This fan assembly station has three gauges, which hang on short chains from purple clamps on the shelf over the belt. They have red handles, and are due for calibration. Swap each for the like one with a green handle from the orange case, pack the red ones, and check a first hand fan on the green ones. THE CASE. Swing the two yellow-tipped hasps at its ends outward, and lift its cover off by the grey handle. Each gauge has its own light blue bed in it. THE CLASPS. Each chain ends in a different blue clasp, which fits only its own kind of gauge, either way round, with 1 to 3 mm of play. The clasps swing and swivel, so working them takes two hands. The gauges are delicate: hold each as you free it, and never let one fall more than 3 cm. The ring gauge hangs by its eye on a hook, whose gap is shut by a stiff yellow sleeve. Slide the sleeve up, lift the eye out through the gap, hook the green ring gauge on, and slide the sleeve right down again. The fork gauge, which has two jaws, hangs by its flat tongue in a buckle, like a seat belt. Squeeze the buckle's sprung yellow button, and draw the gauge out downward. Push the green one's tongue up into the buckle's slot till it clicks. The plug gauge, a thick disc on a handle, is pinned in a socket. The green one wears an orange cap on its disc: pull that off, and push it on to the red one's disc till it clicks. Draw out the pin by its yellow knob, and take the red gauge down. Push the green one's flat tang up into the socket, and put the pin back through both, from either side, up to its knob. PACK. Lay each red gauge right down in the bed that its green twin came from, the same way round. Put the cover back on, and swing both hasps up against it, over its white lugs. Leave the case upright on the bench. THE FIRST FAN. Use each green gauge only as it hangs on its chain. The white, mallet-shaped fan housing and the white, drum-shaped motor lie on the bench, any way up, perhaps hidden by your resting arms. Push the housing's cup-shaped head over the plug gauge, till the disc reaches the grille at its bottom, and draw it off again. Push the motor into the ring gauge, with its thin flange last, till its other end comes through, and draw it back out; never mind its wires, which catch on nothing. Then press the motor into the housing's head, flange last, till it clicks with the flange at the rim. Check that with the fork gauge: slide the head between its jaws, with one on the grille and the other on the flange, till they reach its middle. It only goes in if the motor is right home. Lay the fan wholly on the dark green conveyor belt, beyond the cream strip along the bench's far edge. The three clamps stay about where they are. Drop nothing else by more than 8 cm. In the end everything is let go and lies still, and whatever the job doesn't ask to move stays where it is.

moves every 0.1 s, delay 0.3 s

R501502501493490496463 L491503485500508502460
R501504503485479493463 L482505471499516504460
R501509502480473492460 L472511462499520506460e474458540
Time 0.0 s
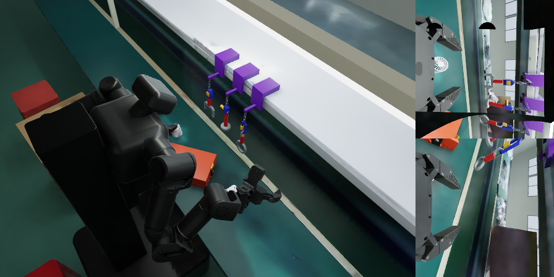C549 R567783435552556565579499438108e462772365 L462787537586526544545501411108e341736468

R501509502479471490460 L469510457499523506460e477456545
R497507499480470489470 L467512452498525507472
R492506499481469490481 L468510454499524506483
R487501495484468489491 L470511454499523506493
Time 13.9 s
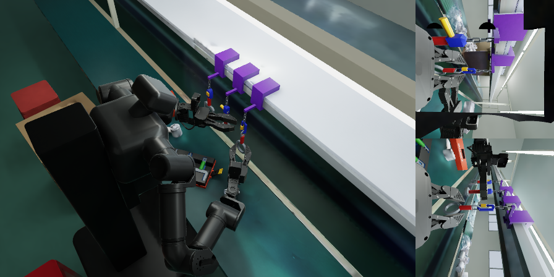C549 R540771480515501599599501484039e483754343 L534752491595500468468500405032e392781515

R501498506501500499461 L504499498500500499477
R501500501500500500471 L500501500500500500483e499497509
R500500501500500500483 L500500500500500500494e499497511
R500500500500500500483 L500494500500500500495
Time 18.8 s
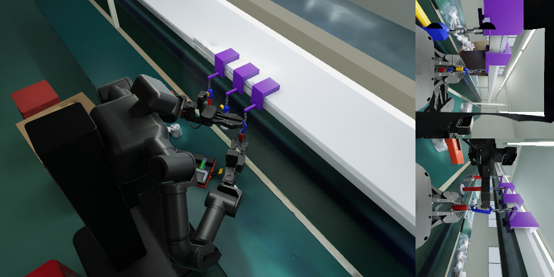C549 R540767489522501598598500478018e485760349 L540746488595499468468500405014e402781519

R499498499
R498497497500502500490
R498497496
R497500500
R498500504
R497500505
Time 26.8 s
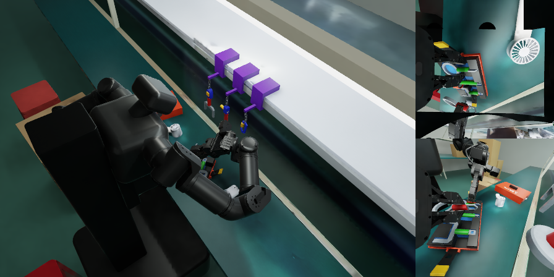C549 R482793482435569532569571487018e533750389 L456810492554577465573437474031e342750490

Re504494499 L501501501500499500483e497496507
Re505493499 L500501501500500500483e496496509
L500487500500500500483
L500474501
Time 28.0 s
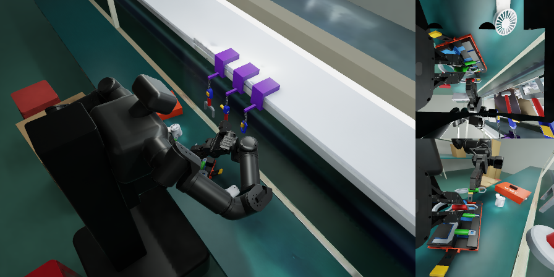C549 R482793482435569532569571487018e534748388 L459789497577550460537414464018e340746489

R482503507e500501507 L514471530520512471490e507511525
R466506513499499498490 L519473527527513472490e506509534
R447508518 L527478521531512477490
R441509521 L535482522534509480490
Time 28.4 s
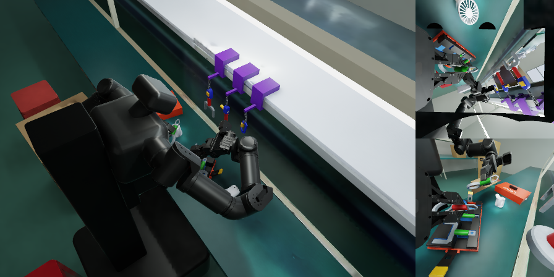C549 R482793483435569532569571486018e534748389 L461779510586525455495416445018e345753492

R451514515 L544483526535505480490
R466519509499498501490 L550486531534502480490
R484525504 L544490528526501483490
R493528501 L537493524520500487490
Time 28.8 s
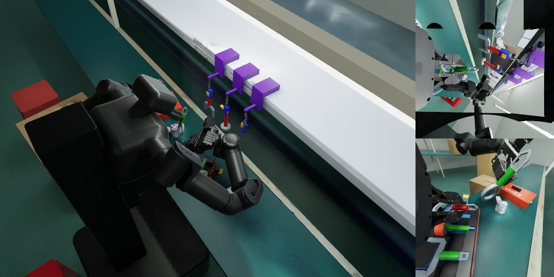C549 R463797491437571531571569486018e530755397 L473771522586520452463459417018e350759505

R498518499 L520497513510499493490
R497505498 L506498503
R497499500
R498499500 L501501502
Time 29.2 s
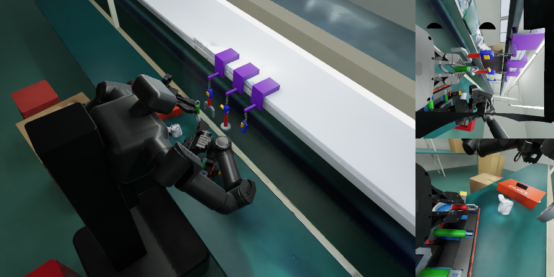C549 R458807492436571530571569486018e526760400 L489767532589518458458500409018e360766516

L501501502
hold
hold
hold
hold
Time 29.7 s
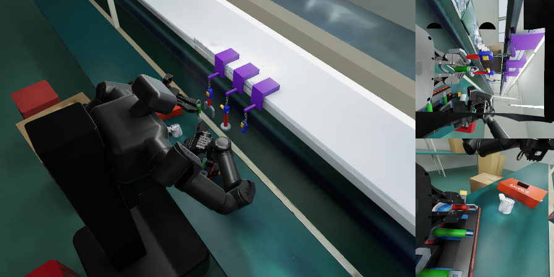C549 R457807492436571530571570486018e525760400 L490767533590517459458501409018e361767516

hold
R500503500
R500505500
R500505499501501500490
R500505499
R501506499
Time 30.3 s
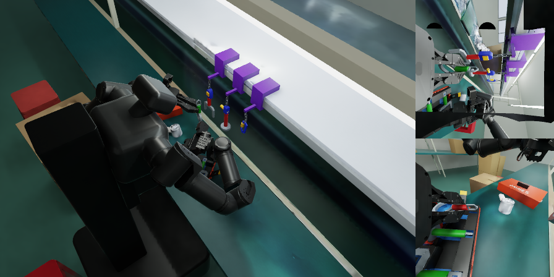C549 R457807492436571530571570487018e525760400 L490767533590517459458501409018e361767516

R501505500
R500503497
R498502495
R499502495
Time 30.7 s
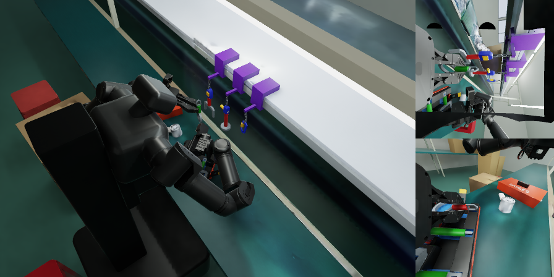C549 R457810492436570531570570487018e524761399 L490767533590517459458501409018e361767516

R500503497498500501490
R501504499496500501490
R499505500496497501490
R497504501496495501490
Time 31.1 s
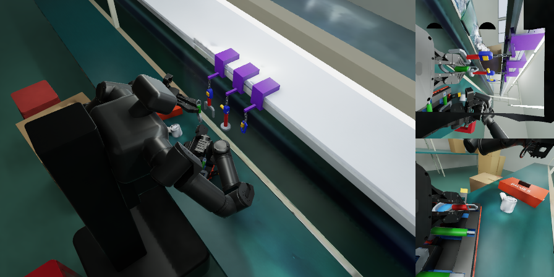C549 R457810491436570531570570487018e524761398 L490767533590517459458501409018e361767516

R499505500495498501490
R501505500495501501490
R502506500495501501490
R501506500495500502490
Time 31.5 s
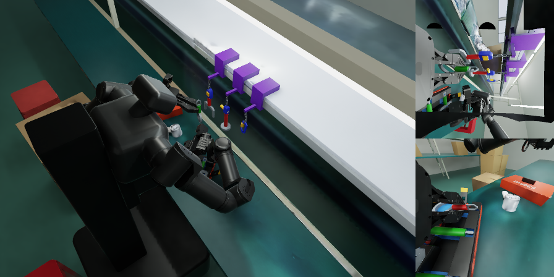C549 R456812491433571524569571485018e525761403 L490767533590517459458501409018e361767516

R501503500
hold
hold
hold
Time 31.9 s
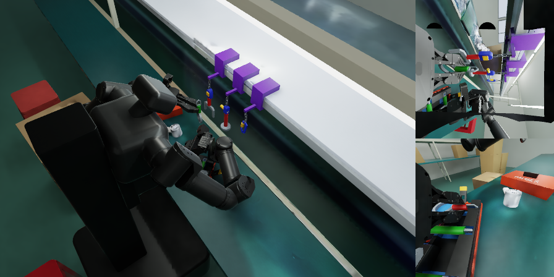C549 R456814491432570520567571479018e525760406 L490767533590517459458501409018e361767516

hold
R500500499500500500514
R500500500500500500508
R500500500500500500506
hold
R506493498498500493505
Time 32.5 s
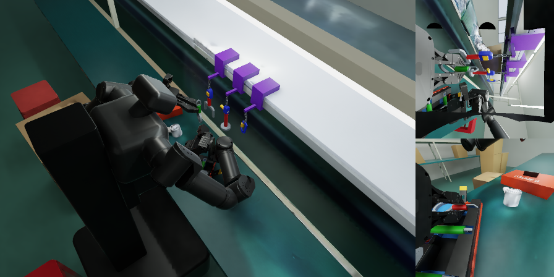C549 R456814491432571520567571479022e525760406 L490767533590517459458501409018e361767516

R511486496496500486505
R519474496500500491500
R526467493503500497500
R543466493513502500508
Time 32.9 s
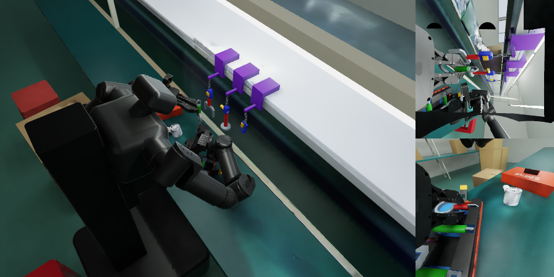C549 R458812491437576518572565477027e526759406 L490767533590517459458501409018e361767516

R550464492522502503508
R556467488524503503509 L507501479495502503490
R555465488525503503506 L514502459490503507490
R556468486525505501500 L519499441486505507490
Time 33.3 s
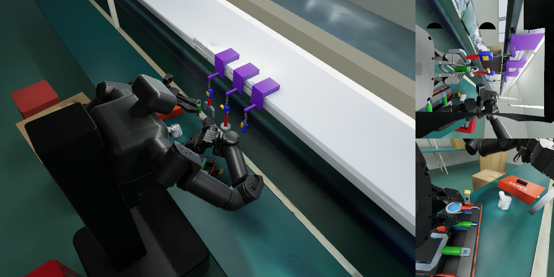C549 R470798488439574528574566486033e532752397 L490767533590517459458501409018e361767516

R556471484525506498500 L521497435484505506490
R553477479524508494500 L523493434482503503490
R552479477524509491500 L524489435481502500490
R543487473520510489500 L537490447491497498490
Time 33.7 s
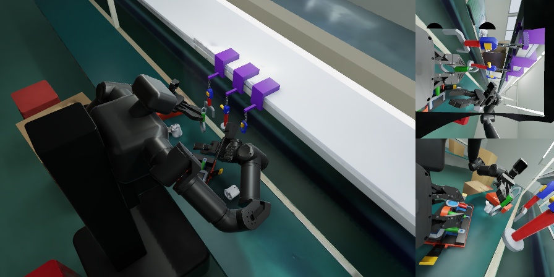C549 R492784484438555555571570510039e528747372 L497769516587518454457482412018e364769515

R539492473518511488500 L549493461502492498490
R534494470517512486500 L556494478514489497490
R533494469516514486500e426519474 L559497492523488497490
R529491470515515486500e423521484 L551498498521490498490e545508521
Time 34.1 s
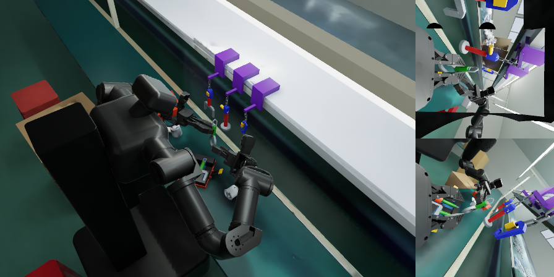C549 R513774477454539580582553522040e514739347 L512768495589512456461467414018e375777507

R529488471514516484500 L541499497517493498490e539504520
R525488471513517484500 L521501498510497499490
R523489471512517484500 L505500496
R518491474510514486500
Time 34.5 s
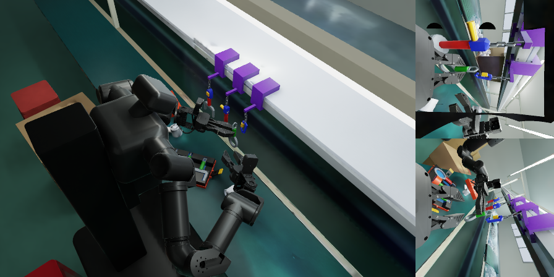C549 R529769464481524595596523513040e484744337 L536767494596519479479498402018e392782510

R516493478508512488500
R509497488504506494500 Le500499506
R502500497 Le500499506
Re497503503
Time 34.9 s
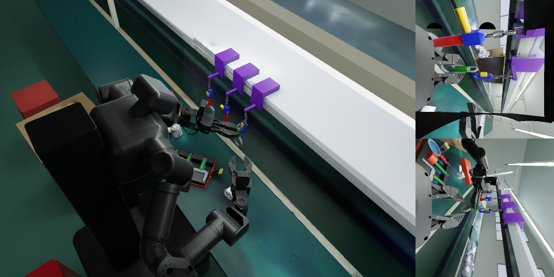C549 R537764455504511599600503496040e464747338 L537767493596519479479500402018e396782512

Re497503503
hold
hold
hold
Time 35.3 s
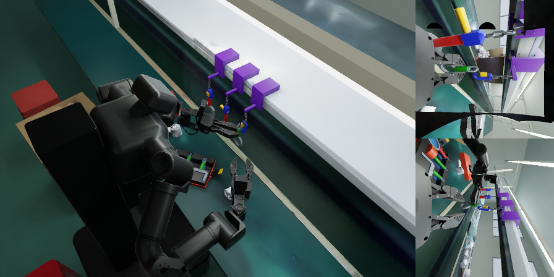C549 R538764453507509599600500493040e460749339 L537767493596519479479500402018e396782513

hold
hold
L502499497501500501490
L504499493502501501490
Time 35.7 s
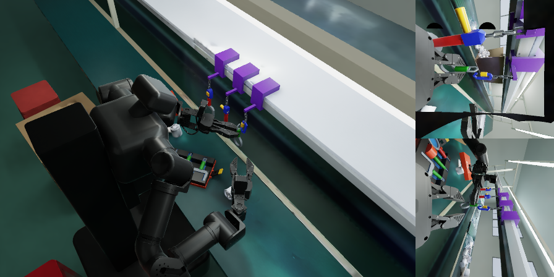C549 R538764453507509599600500493040e460749340 L537767493596519479479500402018e396782513

L506497489
L507498487
L508501487
L508501487
L504506493e503499506
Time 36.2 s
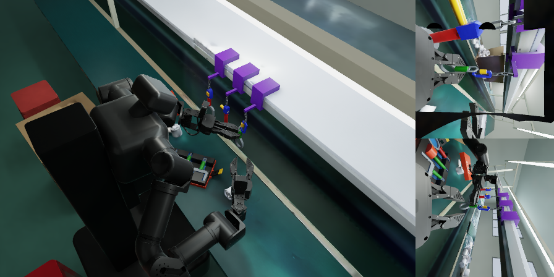C549 R538764453507509599600500493040e460749340 L539767490596521479478502402018e398782514

L500511498e496497509
L499510502
L499504500
hold
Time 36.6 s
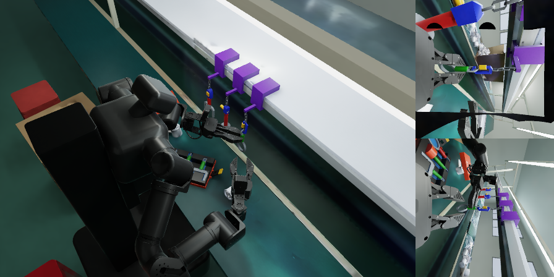C549 R538764453507509599600500493040e460749340 L541768487596520479478501402018e401783513

hold
hold
L499501500500500501519
L500500500500500501519
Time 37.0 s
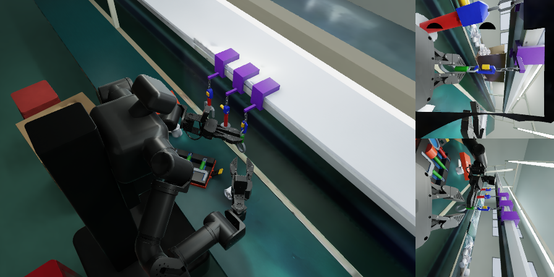C549 R538764453507509599600500493040e460749340 L541770487596520479478502402018e400782515

L500499500500499500516
L500498500500499499507
L484494503
L468490508500501499500e469493511
L475470509498504493500e475492514
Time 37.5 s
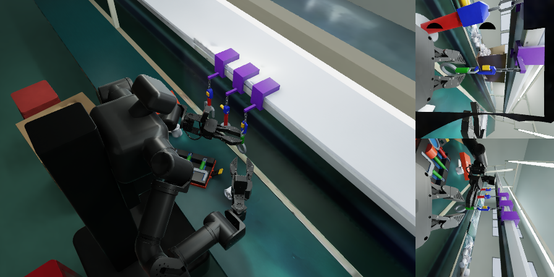C549 R538764453507509599600500493040e460749340 L541770487596521480479502402034e399782515

L488454509496507489500
L496451510496507488500
L500456511496505488500
L501476507498502493500
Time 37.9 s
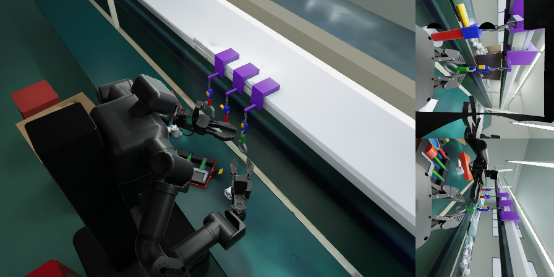C549 R538764453507509599600500493040e460749340 L532761488596514474474500404036e392780518

L502495504
hold
hold
L501502501
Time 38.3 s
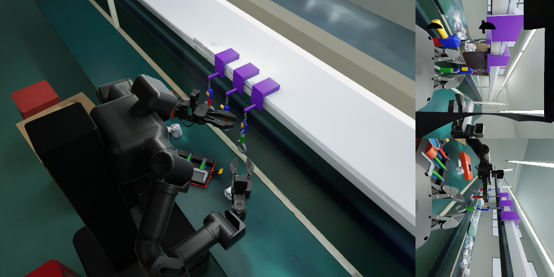C549 R538764453507509599600500493040e460749340 L531747491595500467467500405036e392780520

L501502501
hold
hold
hold
hold
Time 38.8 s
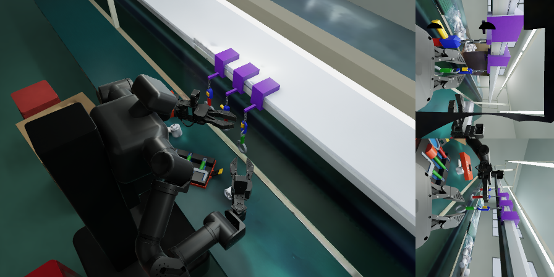C549 R538764453507509599600500493040e460749340 L532748491595500468468500405036e393780520

L509499496
L518497493
L520497492
L519499493
L511500496500500500474
L503500499500500500474
L500501501500500500480
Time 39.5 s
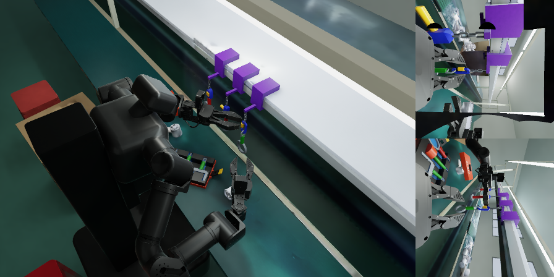C549 R538764453507509599600500493040e460749340 L538747489595500468468500405036e399781519

L500501501500500500492
L500507501500500500495
L500514500
L500519500
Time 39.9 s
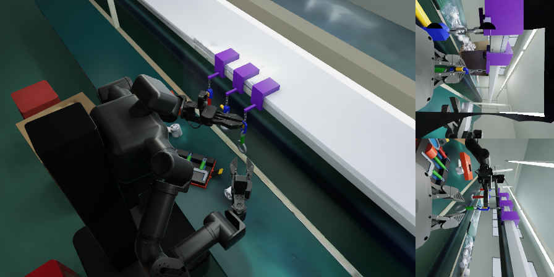C549 R538764453507509599600500493040e460749340 L540747488595500467467500405014e402781519

L500522500500500502505
L500515500
L499510500
L500509500
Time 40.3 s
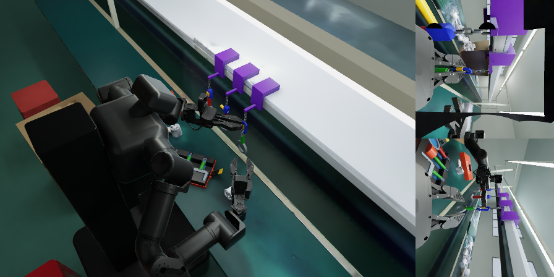C549 R538764453507509599600500493040e460749340 L540750488595499468468500405014e400781518

L500509500
L500509500
L500509500
L500509500
L500509501
L500513501
L500518500
L500518500
L500517500500500503500
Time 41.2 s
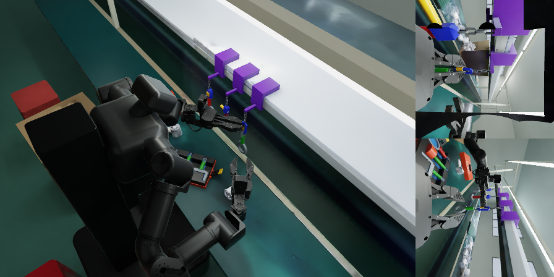C549 R538764453507509599600500493040e460749340 L540751488595498468468501405014e399781518

L500517501500500504500
L500516500501500504500
L500516500501500504500
L500516500501500504500
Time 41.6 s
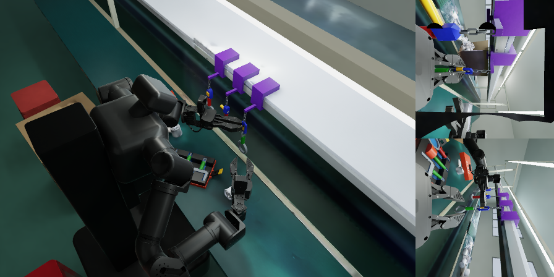C549 R538764453507509599600500493040e460749340 L540751488595496468468501405014e399781518

L500516500500500504500
L500516500500500504500
L500516500501500504500
L500509500501500504500
L500503500500500504500
R486505518499495505500 L500503501500500503518
R473509537498489511500 L500504501500500501518
R464508550498485512500 L500501501500500500514
R461507554497484512500 L499502501500500501506
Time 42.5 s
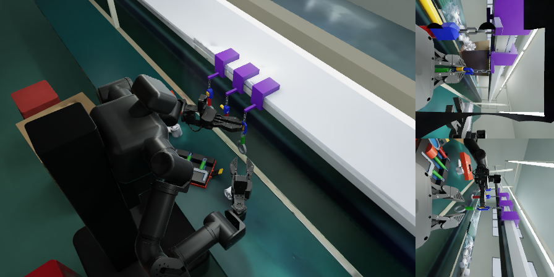C549 R537764454506509599600501494040e462750340 L540752488595499467467500405016e399781518

R461503557498488508500 L483501506
R463498558499491503500e530527527 L466498511
R464492560501496496500e519530532 L450494511500505498500
R469484561503501490500 L441490509500511497500
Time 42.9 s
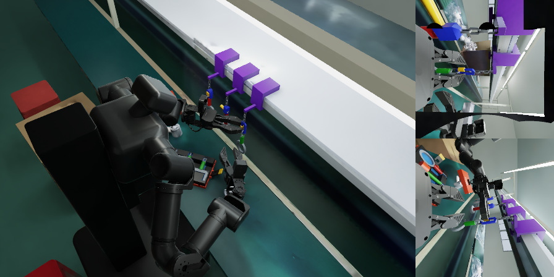C549 R524769474486513598598519511040e475754342 L539752489595500468468500405031e397781519

R468481561506504488500 L437489511500513498510
R471480562509507486500 L435488511499514498510
R474484557515509491500 L436488515499513497508
R479491552520511495500e466526546 L437490519499512497500
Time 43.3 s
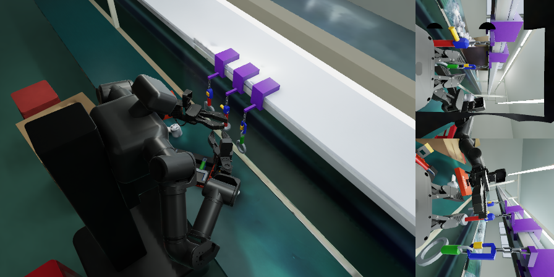C549 R512767498487514598599510512040e482765355 L518749492590497456456500410033e378774523

R485503543521511499500e466521546 L441492529498510498500
R488506536522509502500 L446495539497508499500
R493509529518508502500 L458499552497503500500
R495508525514507502500e503509542 L467501561496500500500
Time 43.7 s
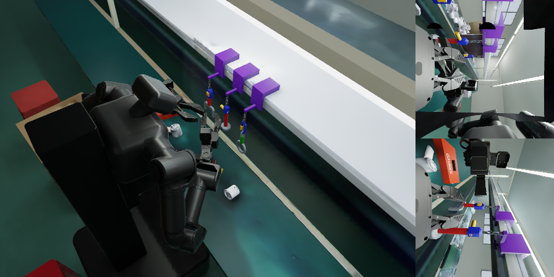C549 R504760522506486599600495493040e474776375 L487742499577489437436500423042e358759526

R498504514508504501500e517504521 L485504565494498501500
R497503506 L501508568494497502500
R498501501 L526513554495499503500
Re517499496 L548517540496499505500e541506543
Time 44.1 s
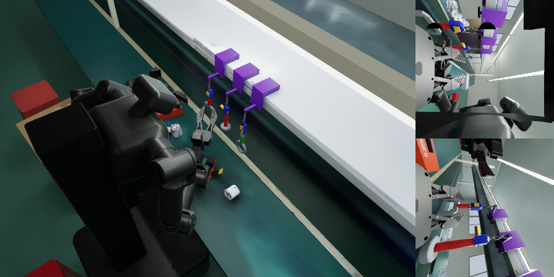C549 R502762530517467593598500482040e470780389 L474741518574485434433496426042e352753526

Re522499495 L548515525497500504500e540506535
R498500500 L541513518498500503500
L523507509
L507501503
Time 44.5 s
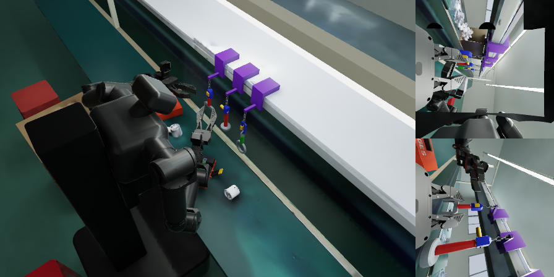C549 R502762531517466592598500482040e475781390 L485747538576484437435487425042e363755538

hold
hold
hold
hold
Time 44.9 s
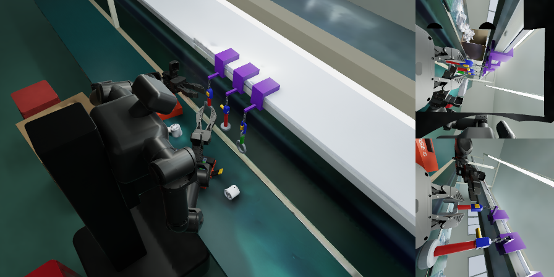C549 R502762531516466593598499483040e477780389 L493749541576484437435485425042e370757543

hold
hold
R501495511500499500500
R502490521499498500500
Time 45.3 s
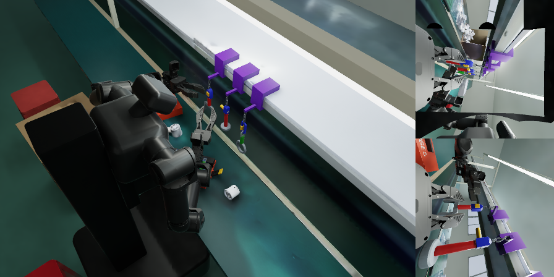C549 R502762531516466593598499483040e478780390 L493749541576484437435485425042e370757543

R503487525
R503488523e521499520
R501494514501499500460e523498512
R498498505500499498460
R499501501499500499471
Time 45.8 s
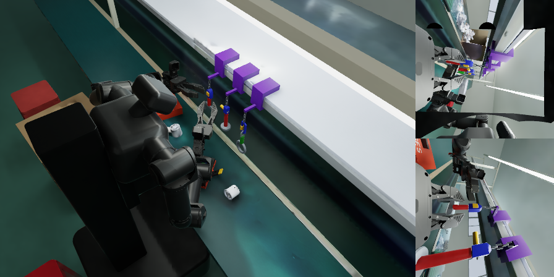C549 R503759539515467593599500484040e480781395 L493749541576484437435485425042e370757543

R499501501499500500483
R496500492493492500483e527493480
R493500484487483501483e542486463
R493498481486482499490 L510497492
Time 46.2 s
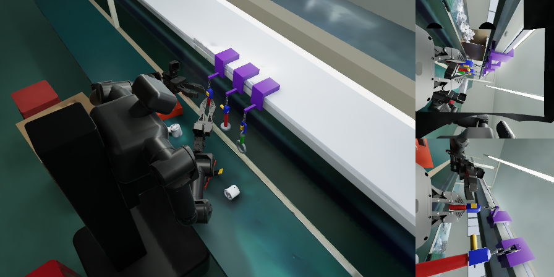C549 R503758541514466593599499484018e488779395 L493749541576484437435485425042e371757543

R493498482487484499490 L519494484
R496499490492491499490 L519491480
R500500497497498498490 L518492481
L510495489499501499460
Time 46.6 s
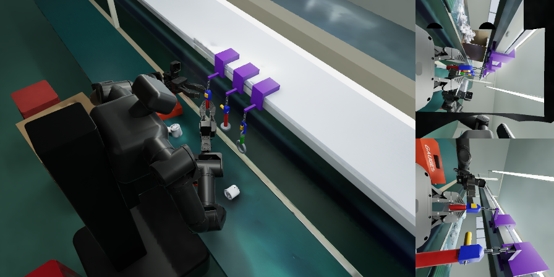C549 R500757535494482598600500506018e498775386 L496749540577485438436484425042e372758543

L502496495499501499460
R499502500 L500498498500501499469
R498501499 L500499499500500499483
L500499499500500500483
